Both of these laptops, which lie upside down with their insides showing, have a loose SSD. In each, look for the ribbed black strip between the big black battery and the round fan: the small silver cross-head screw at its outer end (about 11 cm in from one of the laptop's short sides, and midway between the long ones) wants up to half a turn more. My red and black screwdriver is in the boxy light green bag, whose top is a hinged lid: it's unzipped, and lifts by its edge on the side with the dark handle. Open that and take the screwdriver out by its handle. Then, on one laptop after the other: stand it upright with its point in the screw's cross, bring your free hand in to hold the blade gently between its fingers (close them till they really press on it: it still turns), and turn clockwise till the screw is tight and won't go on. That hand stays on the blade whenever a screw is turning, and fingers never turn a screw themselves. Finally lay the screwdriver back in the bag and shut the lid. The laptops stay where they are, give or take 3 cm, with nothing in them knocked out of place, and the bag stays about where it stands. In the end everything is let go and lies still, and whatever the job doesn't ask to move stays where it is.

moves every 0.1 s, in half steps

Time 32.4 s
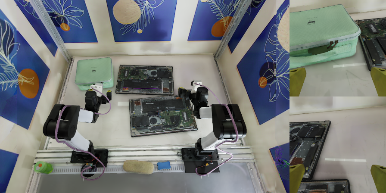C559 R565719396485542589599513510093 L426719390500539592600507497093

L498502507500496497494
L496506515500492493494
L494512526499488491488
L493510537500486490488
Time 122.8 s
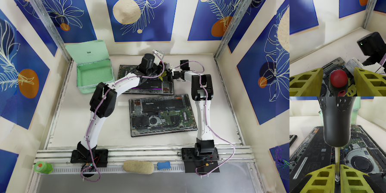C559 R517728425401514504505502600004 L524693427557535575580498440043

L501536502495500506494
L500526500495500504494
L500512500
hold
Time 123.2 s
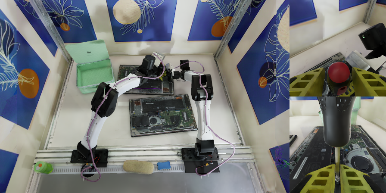C559 R517728425401514504505502600004 L524698426556539573580498440038

L501492502
L501492502
L501496502502500499463
L500502500502500499463
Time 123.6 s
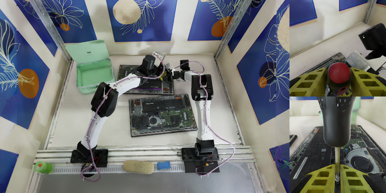C559 R517728425401514504505502600004 L524698427556539573580498440030

L500504500502500499471
L500506500502500499471
L500506500502500499471
L500506500
L500506500
L500506500
L500506500
L500506500
L500506500
L500506500
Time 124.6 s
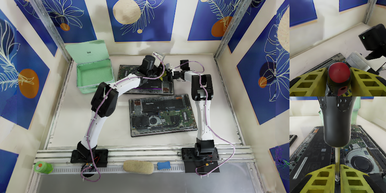C559 R517728425401514504505502600004 L524698427556538574580498440030

L500504500
L500506500
L500504500
L500506500
L500504500
L500504500
L500504500
L500506500
L500504500
L500504500
L500504500
L500504500
L499504498
L500504500
L498504501
L499504498
hold
R501500502 L500506497500506500490
R500500503 L499510498500512500490
L501510494500522500490
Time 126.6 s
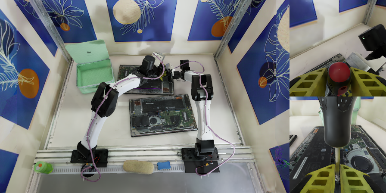C559 R517728425401514504505502600004 L524698427557537573579498439030

L506510491500532500490
L505510489499540498490
L505508489499542498490
L506508488499544498490
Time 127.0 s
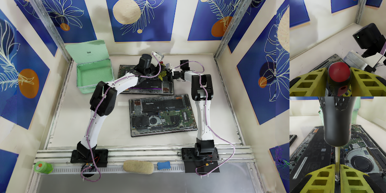C559 R517728425401515504505502600004 L524698426566536566571497430030

R500500500 L500500500500500500490
L500500500500500500490
hold
L494502505
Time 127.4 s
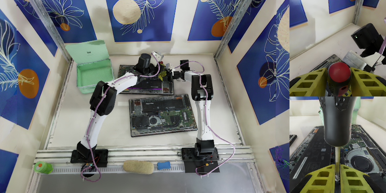C559 R517728425401515504505502600004 L524698427568535564570496429030

L497502502
L497504500500504500490
L499508498500508500490
L500506497500514500490
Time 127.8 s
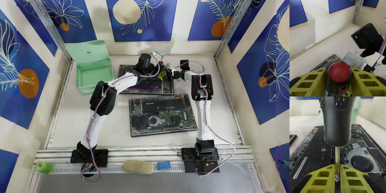C559 R517728425401515504505502600004 L524698427568535564570496429030

L500506497500520500490
L502506496500526500490
L500500500500500500490
L500500500500500500490
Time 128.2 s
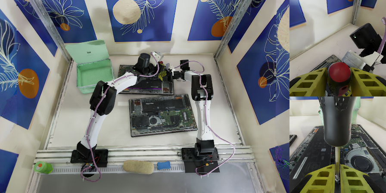C559 R517728425401515504505502600004 L524698427570535563568495427030

hold
hold
L500500500500492500490
L498498501500482500490
L495498504500482500490
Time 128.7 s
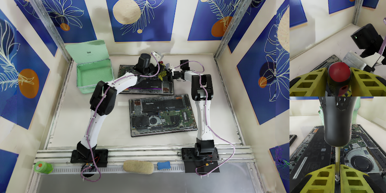C559 R517728425401515505505502600004 L524698427568535565570496429030

L491498504500486500490
L490498503500490500490
L490498503498492501490
L490498503498492501490
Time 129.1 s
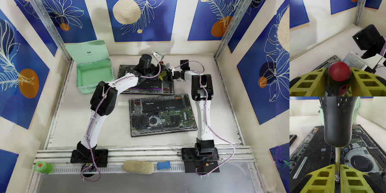C559 R517728425401515505505502600004 L524698427566534567572496431030

L490498503498494501490
L490498503
L493498500
L495498496
